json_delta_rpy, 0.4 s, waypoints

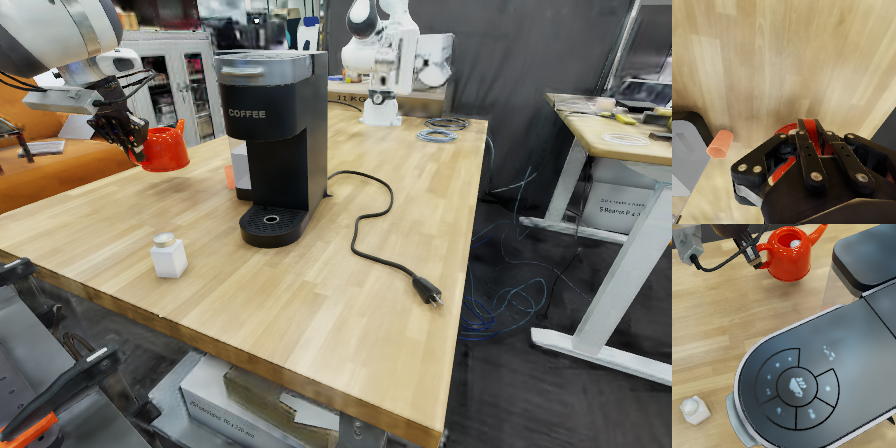R 479 315 100, 25 9 -96, -34 94 0, 15. Camera 143 -443 337, 72 48 -50, 56 -83 2

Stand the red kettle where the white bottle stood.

{"arm": {"position": {"x": 27.9, "y": 49.6, "z": -22.8}, "rotation": {"roll": -0.3, "pitch": 0.7, "yaw": 0.3}, "grip": 0.00}}
